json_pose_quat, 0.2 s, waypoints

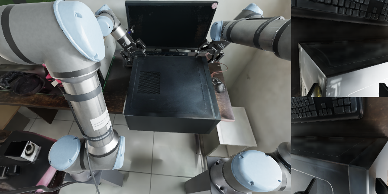R 574 -231 166, -14 55 -82, -7 -84 -54, 88. L 569 124 166, -13 -55 -83, 9 -84 54, 88. Camera -111 -1 748, 57 9 -82, 10 -99 -4
{"right": {"position": [0.574, -0.231, 0.166], "rotation": [0.286, -0.955, 0.012, 0.077], "gripper": 0.088}, "left": {"position": [0.569, 0.124, 0.166], "rotation": [0.285, 0.955, 0.027, -0.074], "gripper": 0.088}}

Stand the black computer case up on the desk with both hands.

{"right": {"position": [0.574, -0.227, 0.166], "rotation": [0.286, -0.955, 0.012, 0.078]}, "left": {"position": [0.568, 0.120, 0.165], "rotation": [0.286, 0.955, 0.027, -0.075]}}
